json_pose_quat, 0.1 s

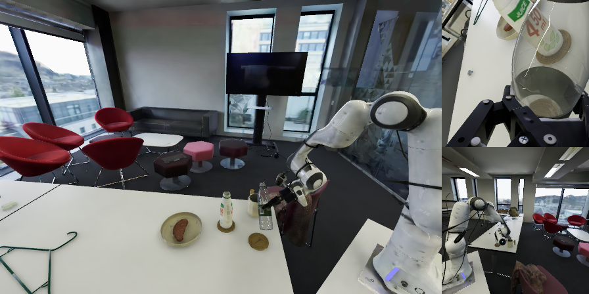R 489 216 129, 38 82 -44, 46 -57 -68, 57. Camera 52 820 747, 74 -56 -37, -60 -80 1
{"arm": {"position": [0.489, 0.216, 0.129], "rotation": [0.447, -0.839, -0.119, -0.287], "gripper": 0.057}}

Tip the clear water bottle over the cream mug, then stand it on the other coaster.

{"arm": {"position": [0.486, 0.235, 0.134], "rotation": [0.478, -0.849, 0.003, -0.223], "gripper": 0.017}}
